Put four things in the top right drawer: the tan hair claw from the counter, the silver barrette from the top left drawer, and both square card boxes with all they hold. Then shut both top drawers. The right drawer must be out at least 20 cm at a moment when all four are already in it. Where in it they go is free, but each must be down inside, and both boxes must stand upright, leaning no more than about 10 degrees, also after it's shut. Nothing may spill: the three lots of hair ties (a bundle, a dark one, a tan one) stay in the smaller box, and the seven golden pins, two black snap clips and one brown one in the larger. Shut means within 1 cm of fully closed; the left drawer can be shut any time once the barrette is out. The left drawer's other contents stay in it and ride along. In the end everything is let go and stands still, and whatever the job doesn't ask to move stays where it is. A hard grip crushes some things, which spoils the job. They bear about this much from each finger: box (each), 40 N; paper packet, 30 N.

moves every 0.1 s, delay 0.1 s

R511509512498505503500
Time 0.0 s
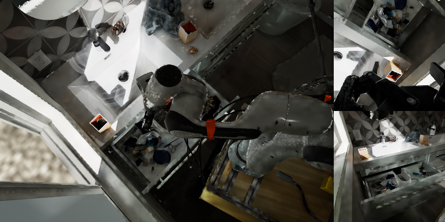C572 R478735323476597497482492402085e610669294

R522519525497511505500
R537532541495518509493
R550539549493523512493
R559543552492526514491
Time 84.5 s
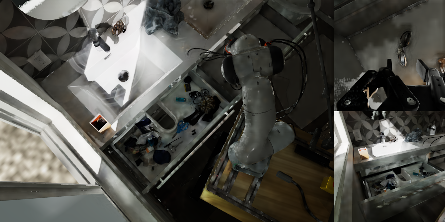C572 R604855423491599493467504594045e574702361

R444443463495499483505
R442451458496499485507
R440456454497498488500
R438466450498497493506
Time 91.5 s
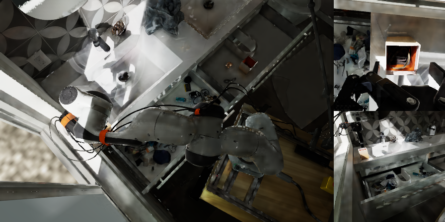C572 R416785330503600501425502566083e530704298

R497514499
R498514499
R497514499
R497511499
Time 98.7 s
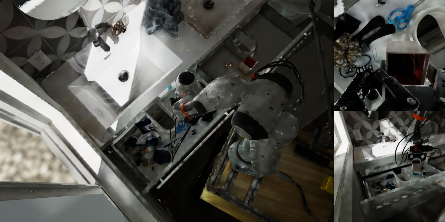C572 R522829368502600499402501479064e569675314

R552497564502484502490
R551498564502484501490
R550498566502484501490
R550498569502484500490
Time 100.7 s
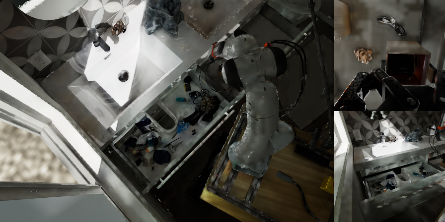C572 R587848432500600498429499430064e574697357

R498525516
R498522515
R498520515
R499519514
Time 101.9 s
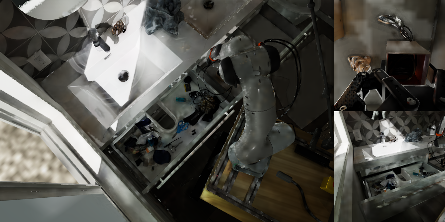C572 R588861433501600498429499430064e574707364

R498502510
R499502506
R500502503
hold
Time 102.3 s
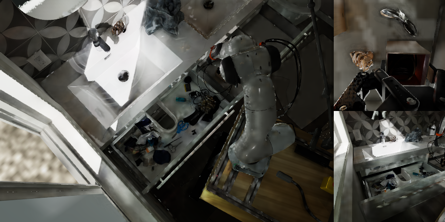C572 R587861436500600500429500429064e575707365

hold
hold
hold
R499500499500500500521
R500500499500500500521
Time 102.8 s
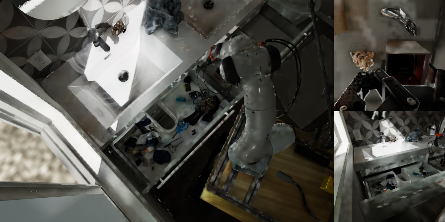C572 R587862436500600500429500429064e575708365

R500500499500500500521
R500500499500500499514
R501500499500500499505
hold
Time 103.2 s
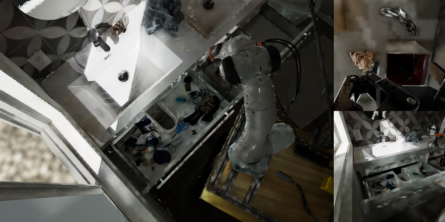C572 R587862436499600500429500429085e575708365

hold
hold
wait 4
R502481499
R501464499
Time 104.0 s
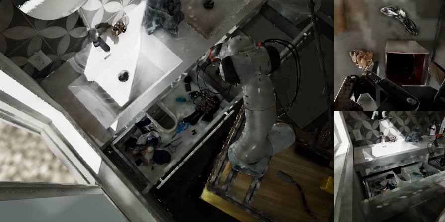C572 R587862436500600500430500429085e574707365

R500444497
R497428492
R500423478495501502500
R504425466492501502500
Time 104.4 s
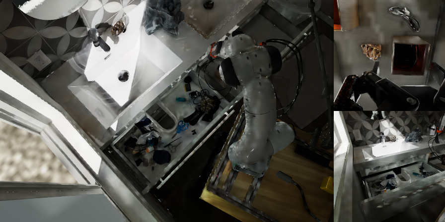C572 R588847439502600502430503428085e574699358

R513433445487501501488
R519441430483501499488
R523446418481501498483
R524449413480501498492
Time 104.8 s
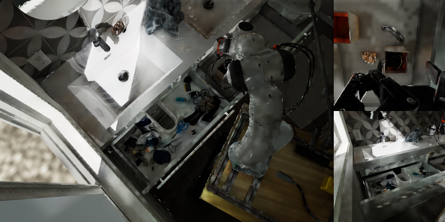C572 R594831426504599489430494428072e578687347

R523455412483501499488
R521461413487501499495
R517472417493500500500
R513480420498500501500
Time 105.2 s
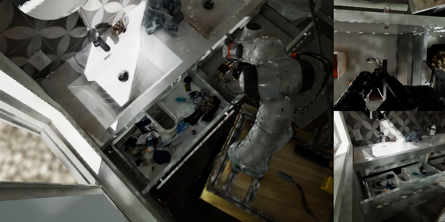C572 R602822406507596475430487430060e585678336

R509487425502500502500
R506491430505500502500
R502497439507500503500
R500501447508501504500
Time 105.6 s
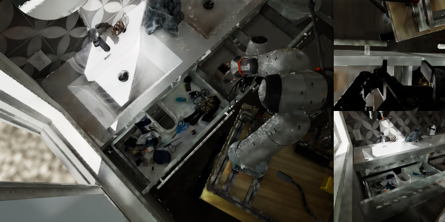C572 R608821385509596473431486429060e596672322

R497509462508501504500
R495516475508501503500
R494519487507501502500
R496520494506501501500
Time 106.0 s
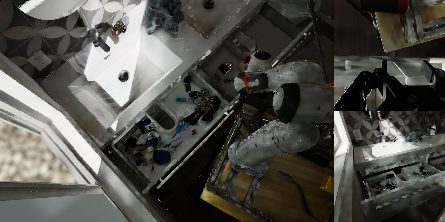C572 R607825374506598479432488428060e603670314

R498519499504501500500
R499518501503502500500
R501513502
R502508503
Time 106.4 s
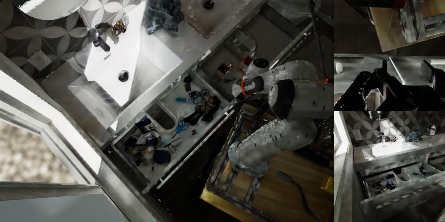C572 R605831372504598483431491428060e601670318

R503503503
R502500503
R501499504
R501498504
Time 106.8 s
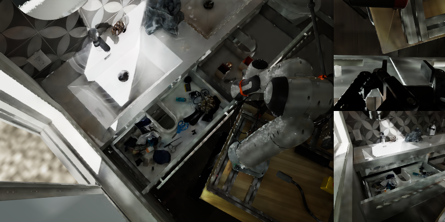C572 R605832372505598483431491428060e598671320

R501498503
R501498503
R501499502
R501499501
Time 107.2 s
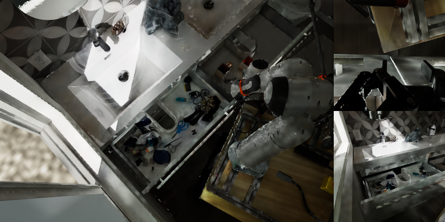C572 R605832373505599484431492428060e598671320

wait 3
R498499502
R496499504
R493500507
R491500508
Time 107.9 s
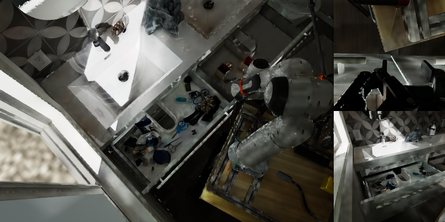C572 R605832374504599484431492428060e598671320

R489501508
R489502507
R488502508
R485502511
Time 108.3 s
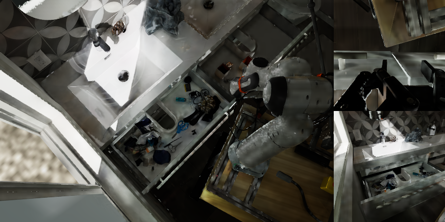C572 R604832375503599485430491429060e597671321

R480501516
R476500521
R469500528501498499500
R463499535503498499500
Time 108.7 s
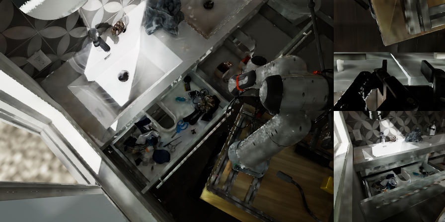C572 R603832376503598483430490430060e595672323

R455499543507498500500
R450499549510499501500
R457498542510499501500
R455498544511499501500
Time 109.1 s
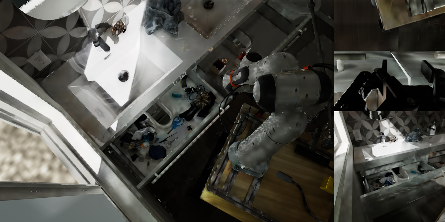C572 R596832383502599486429492430060e591673326

R454498545511501502500
R457499542510502502500
R455499544510502503500
R453499547511502503500
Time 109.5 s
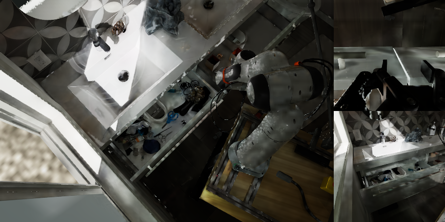C572 R587832392500600494428495431060e586674329

R455499545511501503500
R452498547511501505500
R450498549511501507500
R453498547511501508500
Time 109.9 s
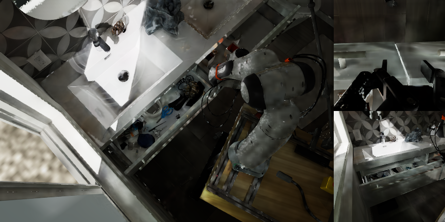C572 R578833401496600502426498433060e582676332

R452497549511501509500
R450497550512501509500
R453497547511501509500
R451496549511501509500
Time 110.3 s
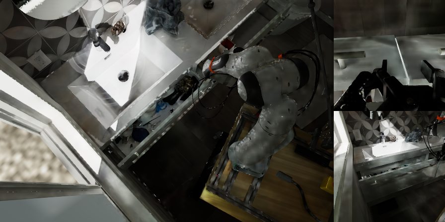C572 R568833411487598512424498435060e581679337

R449496551511501510500
R452496548510501509500
R453496547510501509500
R454496546510501509500
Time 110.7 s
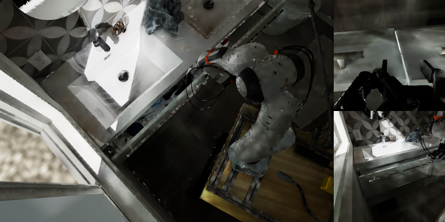C572 R560833420480596520423497436060e581682342

R462496538508501507500
R468496532506500505500
R472496527504500503500
R475497522503500502500
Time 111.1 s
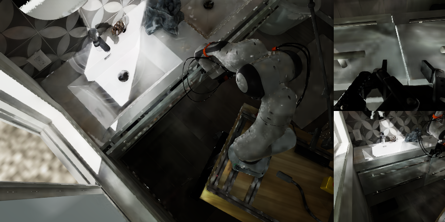C572 R554833426475594525423497436060e581685346

R477498519
R477499518
R476499517
R475499518
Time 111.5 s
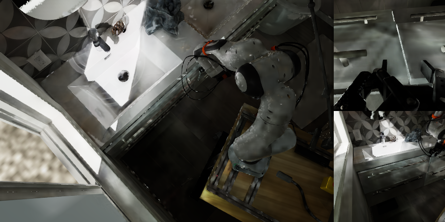C572 R552832428474593526423497436060e581686347

R474499519
R473499520
R473499521
R473499521
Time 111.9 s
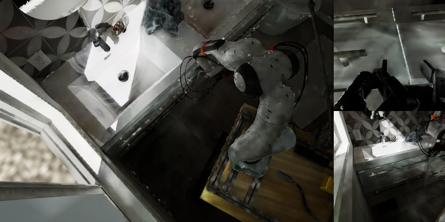C572 R551832430475593526423497436060e580686347

R473499521
R473499520
R473499520
R475499518
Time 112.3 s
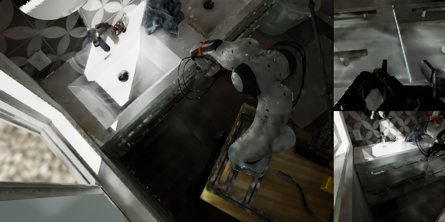C572 R549832432475593526423498436060e578687348

R475499517
R475498517
R474498517
R474498517
R474498517
R474498517
R474498517501499503500
R486497507501499503500
R497497498501499503500
R503496493
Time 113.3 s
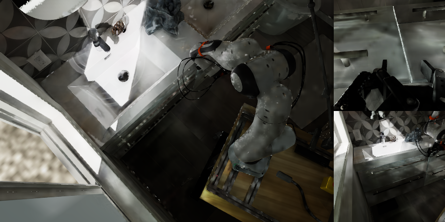C572 R549833432476593526422498437060e578687348

R513490484501499502510
R521483474500499501510
R524478466500499500507
R518479465
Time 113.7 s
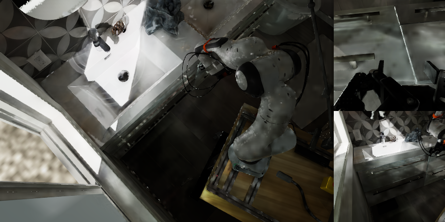C572 R554831431474593528422497437070e582685347

R520466458499498501515
R523455452499498501515
R517461459498498501514
R510471466498498501505
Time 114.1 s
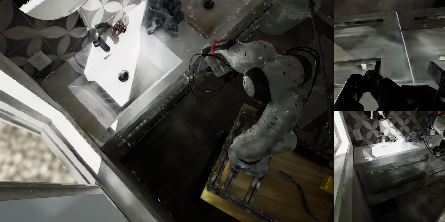C572 R562823425475592529422499437082e586679338

R501484474497499501500
R497495480497499501500
R496501484497500501500
R495502487497500501500
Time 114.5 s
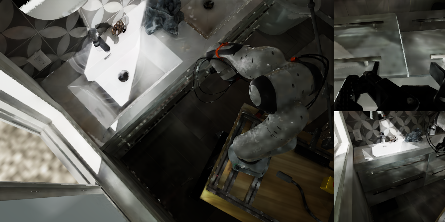C572 R565817420474592529423499436084e588675330

R495500490
R496498494
R496497497
R498497499
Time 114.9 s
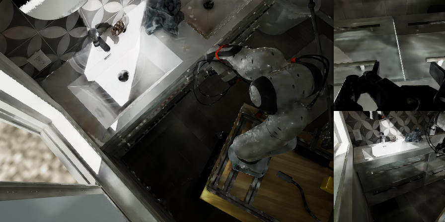C572 R564818417474593527423497436084e588674329

R499499500
hold
hold
hold
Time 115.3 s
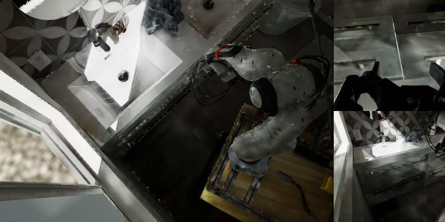C572 R564817417474593527423497436084e588674328

hold
hold
hold
hold
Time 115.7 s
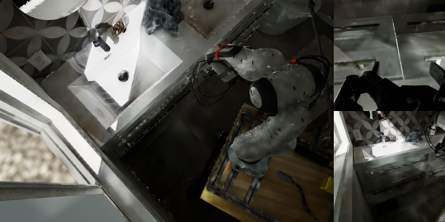C572 R564817417474593527423497436084e588674328

hold
hold
hold
hold
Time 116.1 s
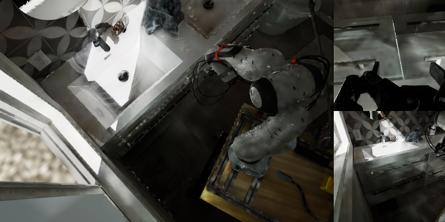C572 R564817417474593527423497436084e588674328

hold
hold
hold
hold
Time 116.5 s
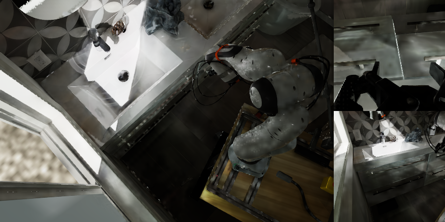C572 R564817417474593527423497436084e588674328

done
